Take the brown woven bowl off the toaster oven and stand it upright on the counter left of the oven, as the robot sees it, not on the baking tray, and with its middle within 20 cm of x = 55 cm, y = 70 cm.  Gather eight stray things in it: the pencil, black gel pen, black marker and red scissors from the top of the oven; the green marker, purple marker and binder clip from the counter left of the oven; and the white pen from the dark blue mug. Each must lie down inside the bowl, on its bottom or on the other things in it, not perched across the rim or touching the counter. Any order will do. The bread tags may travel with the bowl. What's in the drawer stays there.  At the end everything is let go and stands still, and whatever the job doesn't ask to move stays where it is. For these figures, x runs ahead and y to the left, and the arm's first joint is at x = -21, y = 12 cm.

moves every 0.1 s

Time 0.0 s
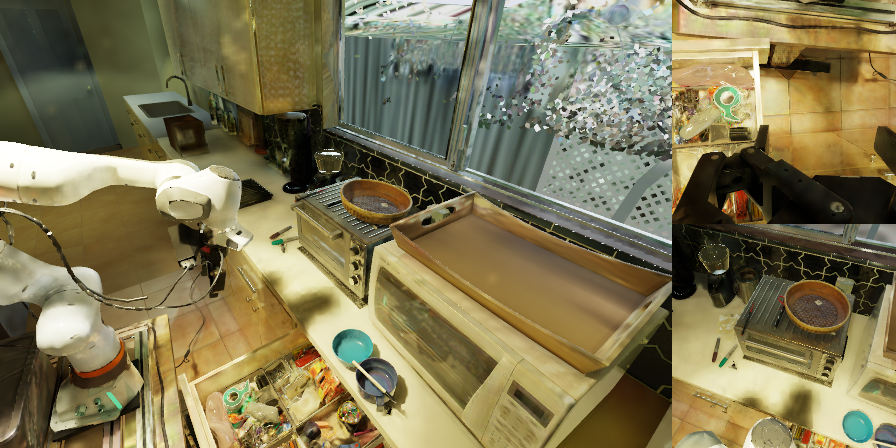C532 R411658421473596495449491585088e320570382

R508494506501505499500
R516489512501509498500
R530479522502517496500
R541471530503522496500
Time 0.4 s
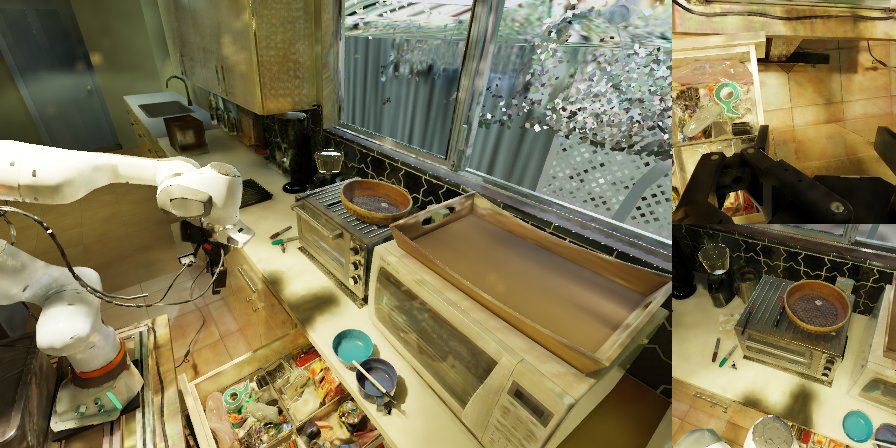C532 R415655423476597498456491589088e321570383

R553463538504528495500
R561459543504532494500
R567456546504534494500
R569455547504536494500
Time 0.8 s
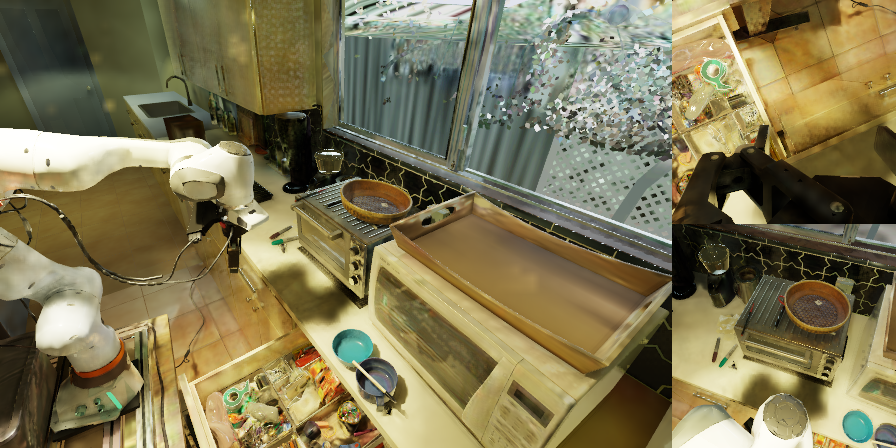C532 R430644435484598508484489598088e329568387

R570454548504536495500
R571454548504536495500
R571454548504536495500
R572454548504537494500
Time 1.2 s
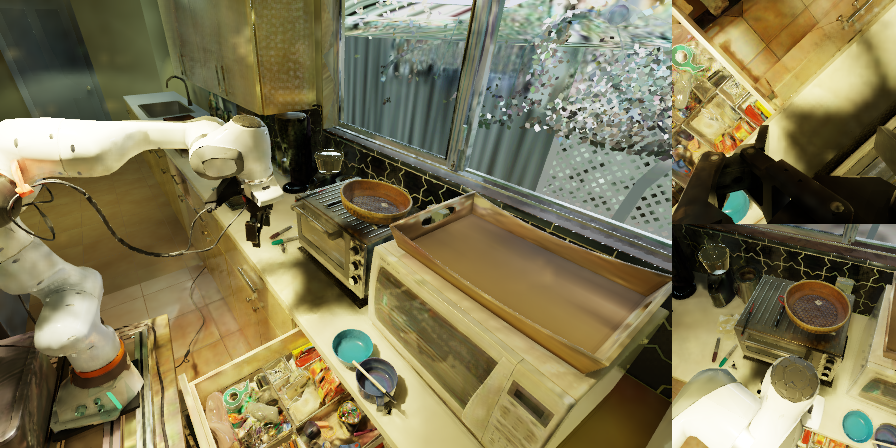C532 R449631447496599516519485597088e339567393

R571454548505537494500
R571453549505537494500
R571453548506536494500
R572453547505536494500
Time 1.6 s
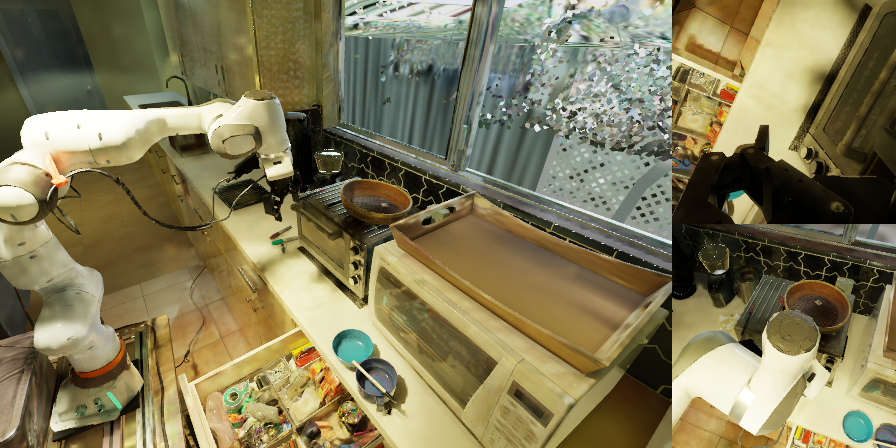C532 R467618461510597520551477583088e350569399

R572454544504536494500
R571455543503535494500
R565459540503531494500
R559463537503528495500
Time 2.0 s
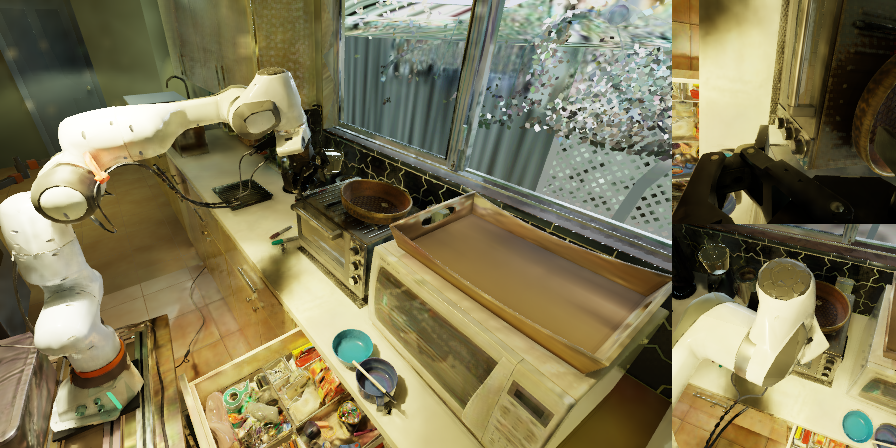C532 R484606472524595519573470561088e364573407

R547470530502523497500
R538475523501519498500
R525483515501512499500
R516488508500507499500
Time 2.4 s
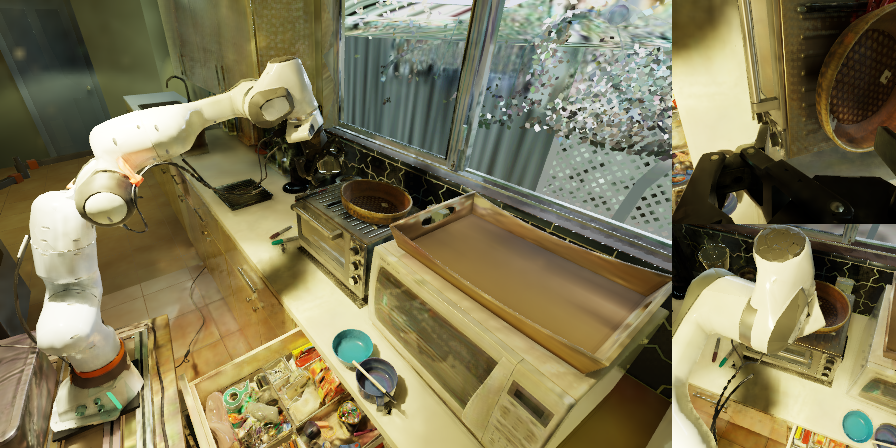C532 R494601479529594517581466548088e375578413

R508492503499504500500
R503493500499503500500
R501494499
R500495499
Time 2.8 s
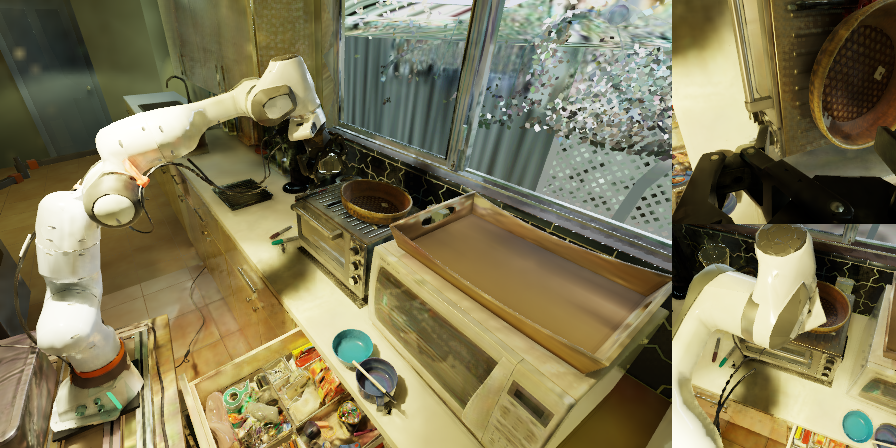C532 R496600480530594516582466546088e377580414

R500497499
hold
hold
hold
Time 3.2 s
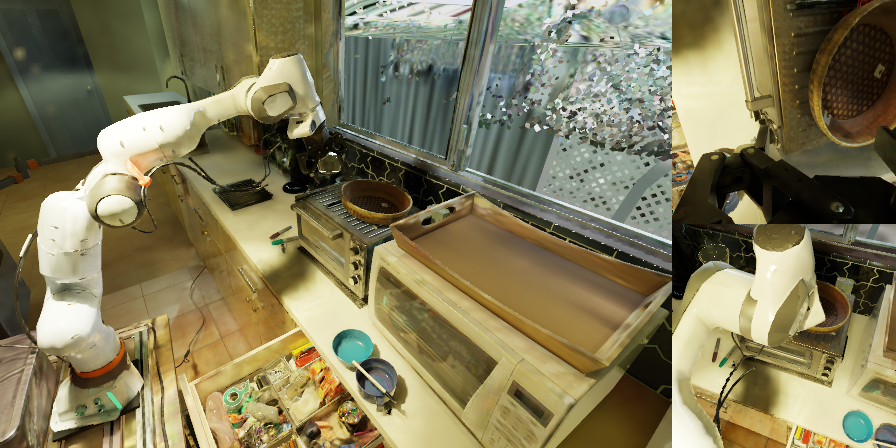C532 R496599480530594515583466545088e378580415

hold
hold
hold
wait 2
R503507503500500502462
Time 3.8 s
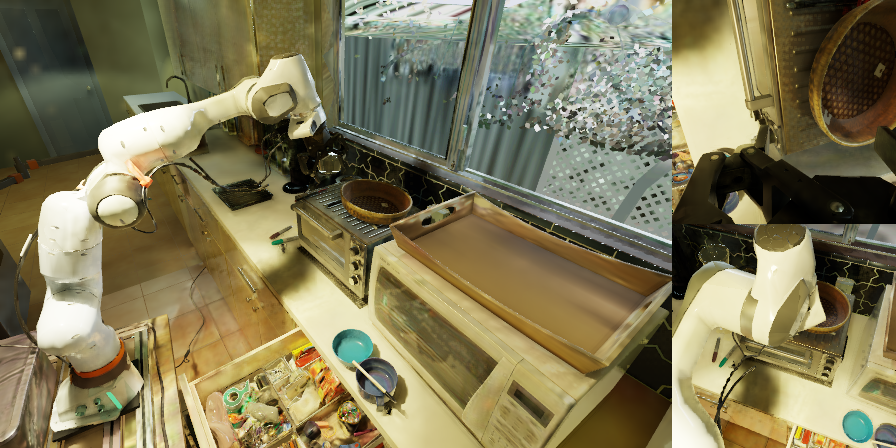C532 R496599480530594515583467545087e378581415

R508515506501499503462
R515526511502499504465
R522535516503499506475
R521533517504499506484
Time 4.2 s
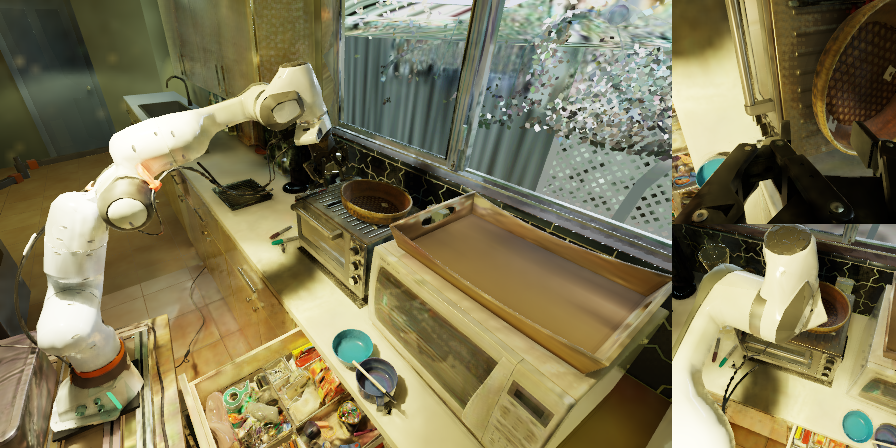C532 R499606481526595514584470546053e382584417

R523535518504498506494
R523535519505498506500
R521530516505498506500
R518529514505498505500
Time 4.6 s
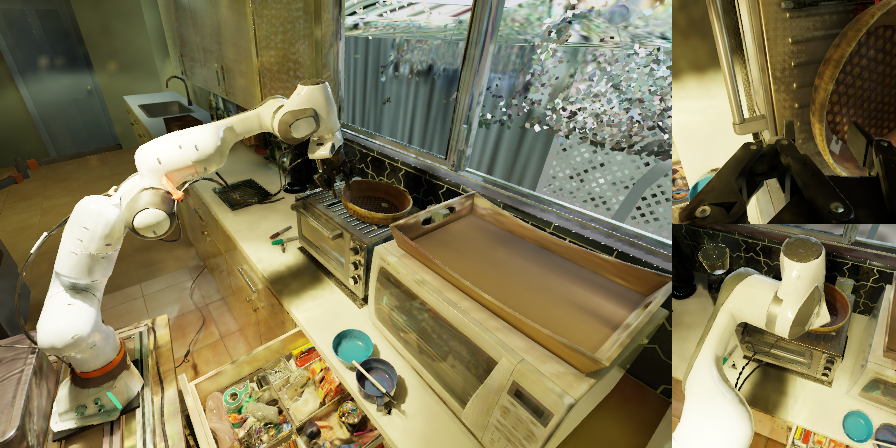C532 R505618486521597515585474545050e390592421

R516529512504498505500
R511527510503498504500
R508525508503498504500
R505521507503498503500
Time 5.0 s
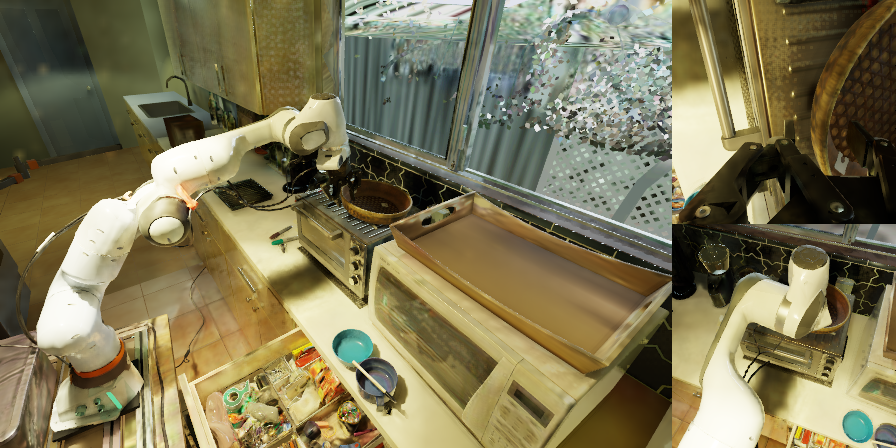C532 R508627488518597515586478546050e394597423

R504517507503498503500
R503510506503498502500
R503504506504498501500
R502500505504498501460
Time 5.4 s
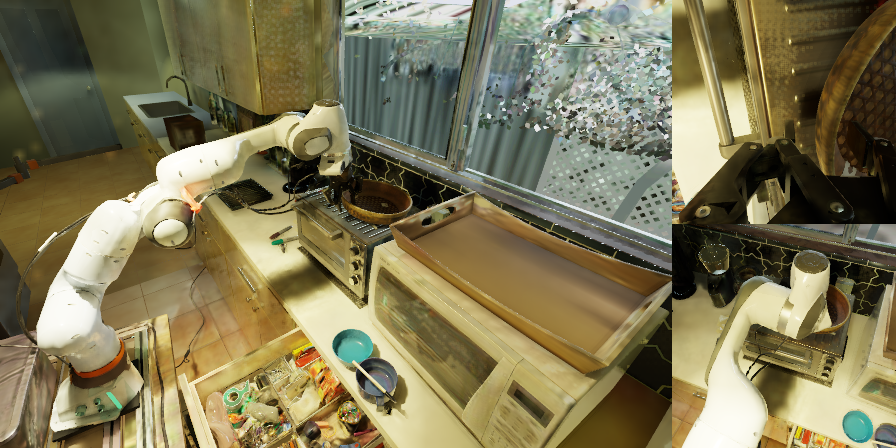C532 R508631488516598514587479546048e396599424

R501498505504498500460
R501498504504498500460
R501498504504498500463
R501499503503498500473
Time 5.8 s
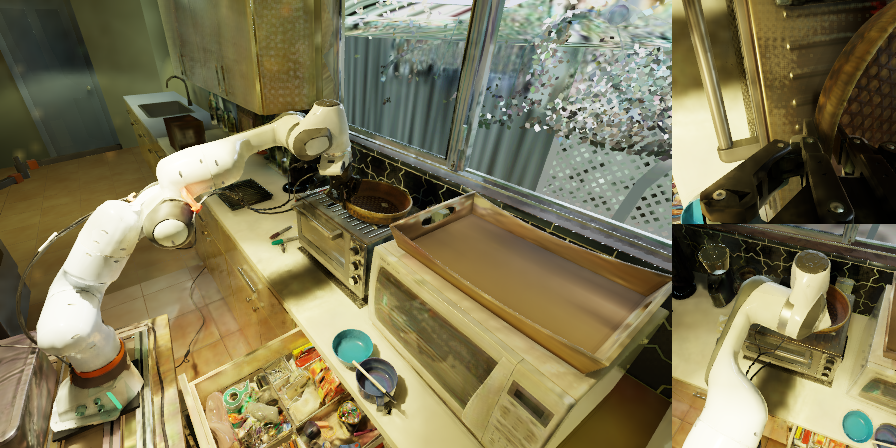C532 R508630490516597516586479546014e396599424

R502499501502499500482
R502500499502499500489
R501500500501500500489
R501500500501500500489
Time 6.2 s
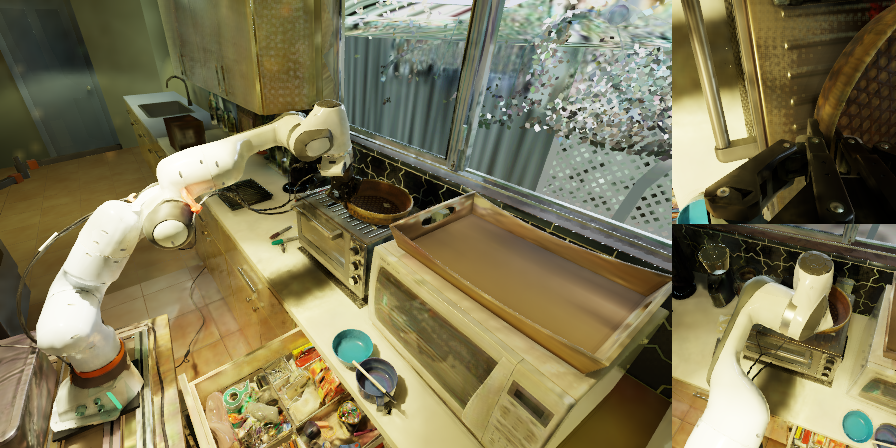C532 R509630489515597518586478546011e396599423

hold
hold
hold
hold
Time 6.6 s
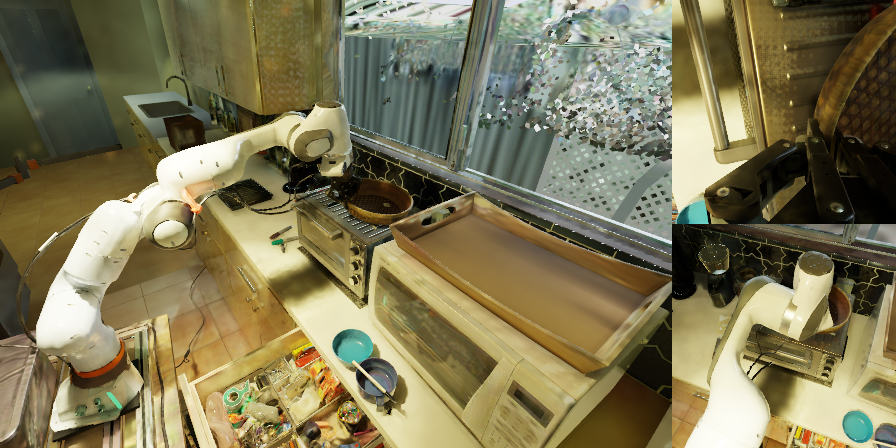C532 R509630490515597518586478546011e396599423

R498494499
R496488498
R492477495
R487467492
R481461489
R477459487
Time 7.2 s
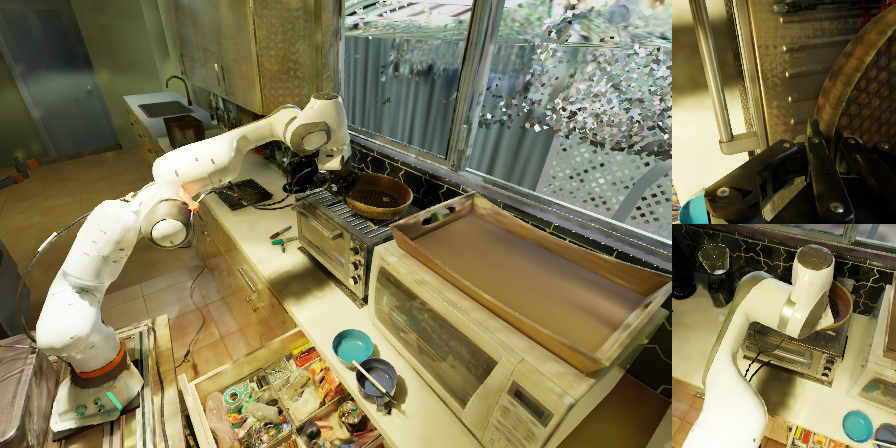C532 R507623489517597519585476546011e395598423

R478465488
R481473489
R486484492
R490492493
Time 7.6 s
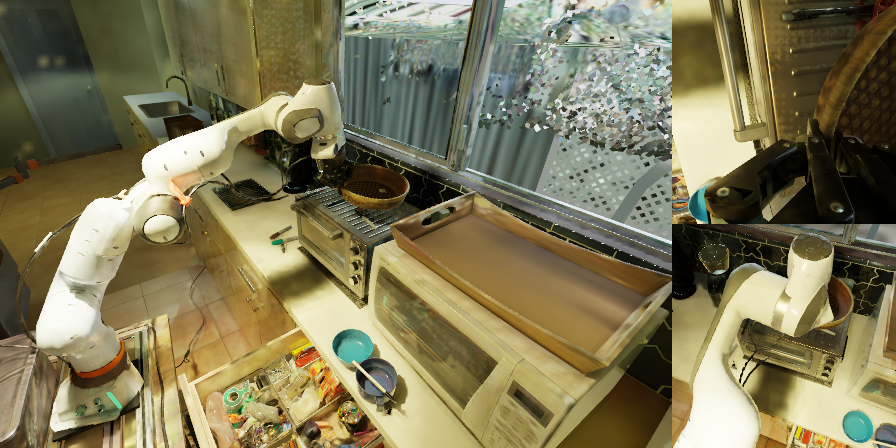C532 R503616487517597519585476547011e393595422

R493497495
R493498495
R493498495
R494498495
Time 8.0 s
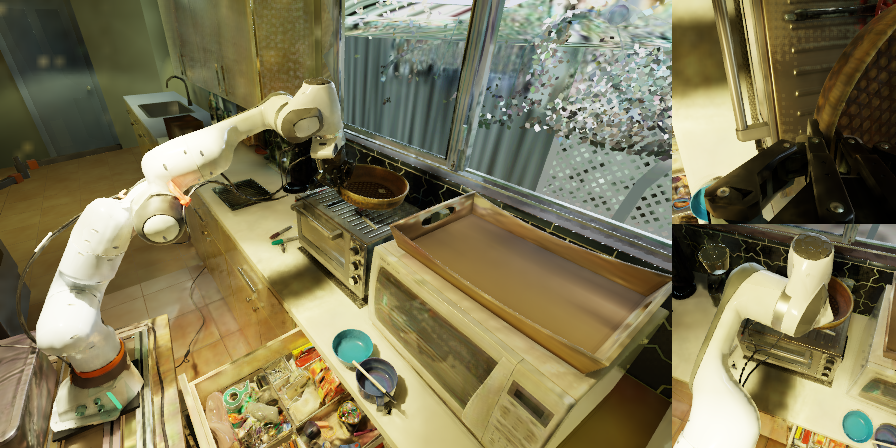C532 R503616487516597519585477547011e393595422

R495498496
R496497497
R498497499
R499498499
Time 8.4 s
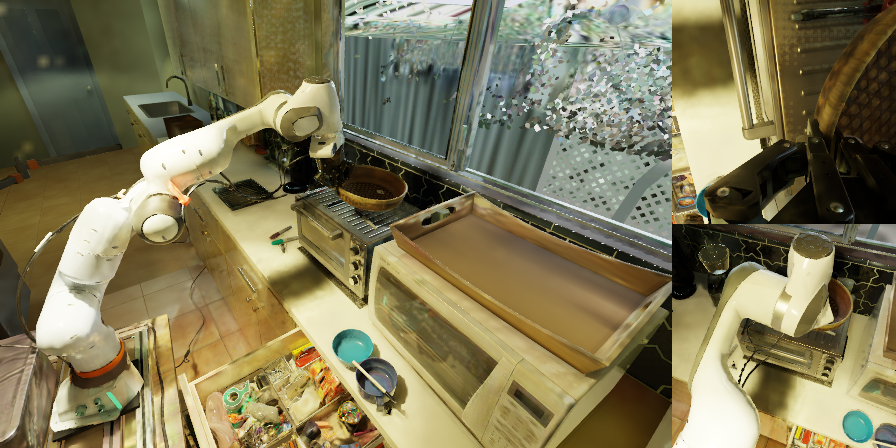C532 R502615486515597518586478547011e393594421

hold
hold
hold
hold
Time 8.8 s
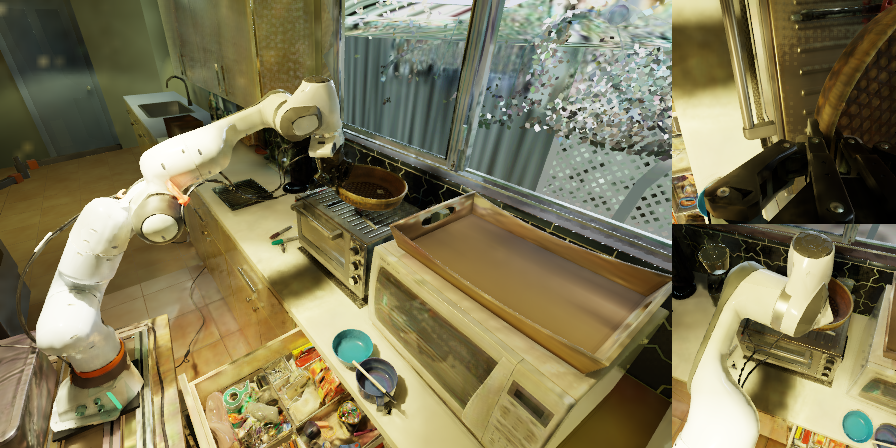C532 R501615486515597518586478546011e392594421

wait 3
R493498507500498499490
R486496514500497499490
R472492525500494499490
R461489533500492498490
R447485543500489497490
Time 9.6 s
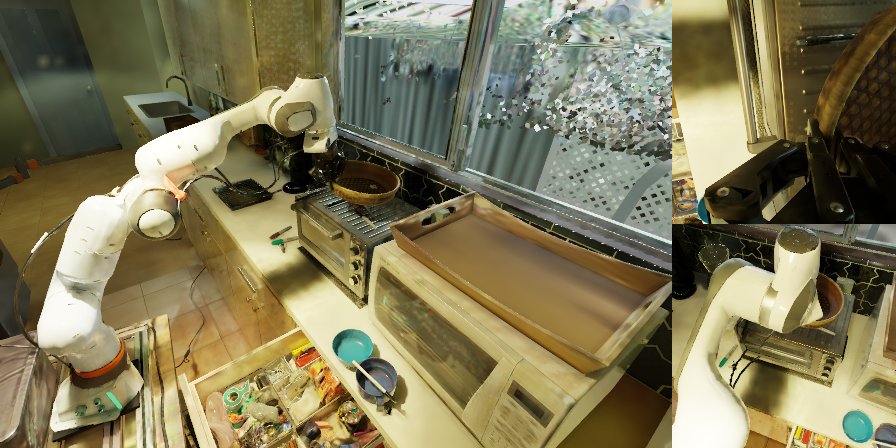C532 R495613492514597519584478550011e389591422

R438483549500487497490
R430482553499486496490
R428483553499486496490
R429490553499486495490
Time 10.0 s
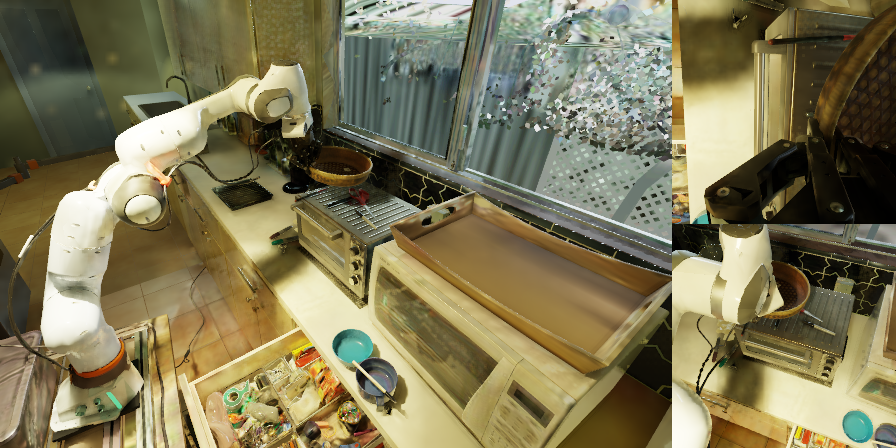C532 R474606510512597523576476561011e379585424

R431496552498486494490
R433508551498486494490
R433517551498486494490
R436529550498487494490
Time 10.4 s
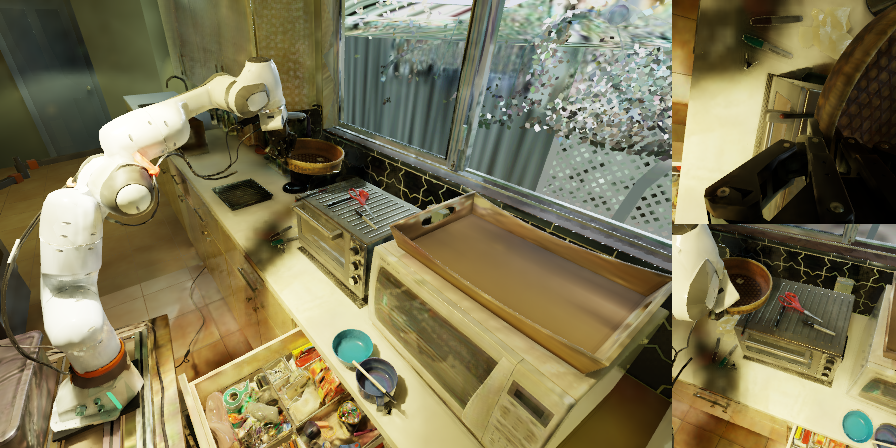C532 R453607528511596525565474571011e370581425

R438538548498487494490
R443550543499488493490
R446557540499488493490
R450564535499489493490
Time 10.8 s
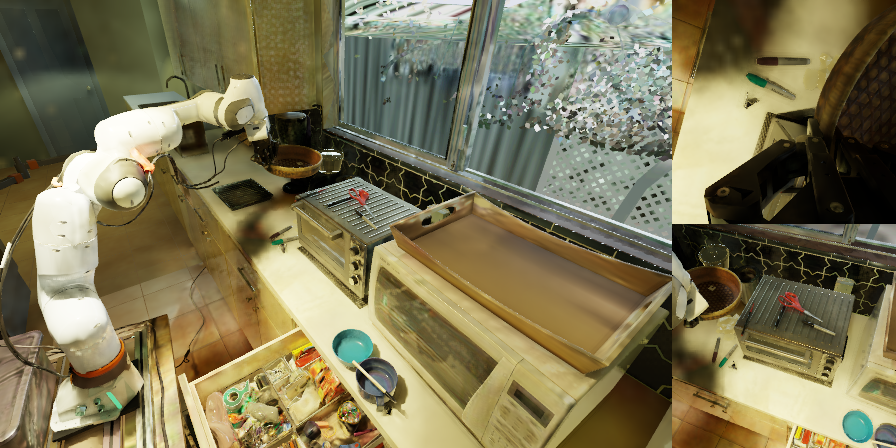C532 R435621543509596526555473579011e364579426

R451567533499490494490
R452568532499490494490
R452567532500490494490
R453566535500489493490
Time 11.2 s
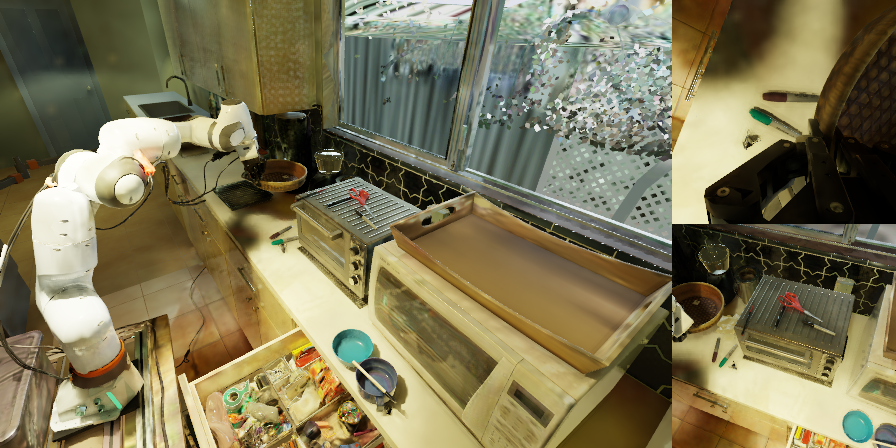C532 R421641554509596526547473584011e361579428

R454567538501489494490
R454568541501489494490
R454569543501489494490
R459568540501490495490
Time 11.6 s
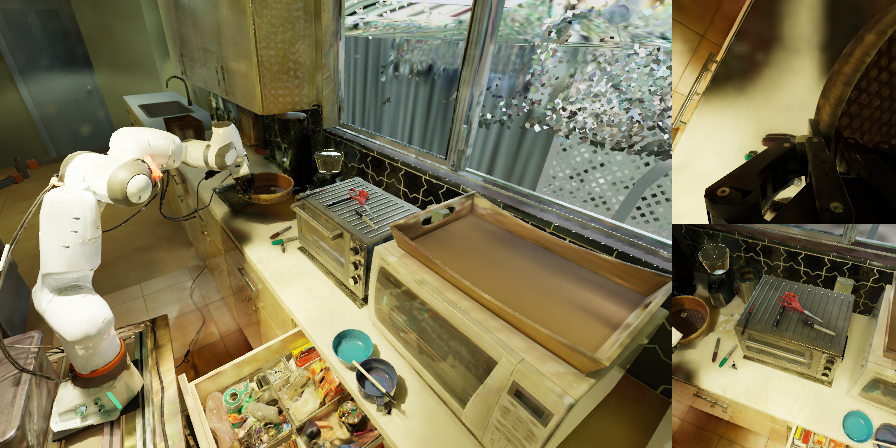C532 R406662564509596526538472588010e361582434

R463567538502490495490
R475563529502493496490
R484559522502494496490
R492553514502496496490
